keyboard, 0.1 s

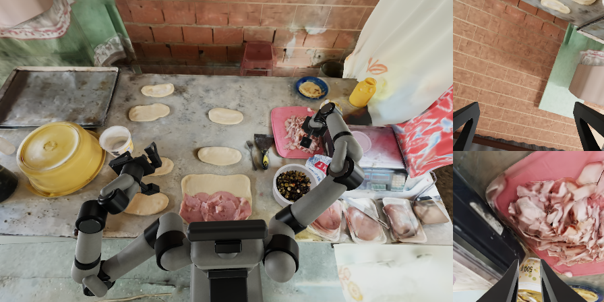R 421 958 668, 29 94 16, -81 15 56, 19. L -260 657 395, -4 34 94, -93 33 -16, 89. Camera 1102, 1 86 51, 100 -1 0

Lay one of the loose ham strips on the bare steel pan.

R> a6 f12 w4 i2 e2 j2
